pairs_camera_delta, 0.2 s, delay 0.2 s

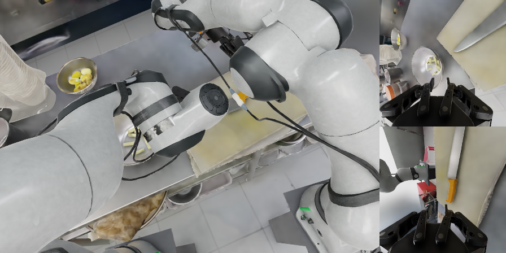R 187 -217 861, 69 68 24, -17 -17 97, 42. L -72 33 810, -34 24 91, 90 37 24, 40. Camera 886, -14 -39 -91

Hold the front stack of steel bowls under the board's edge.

done
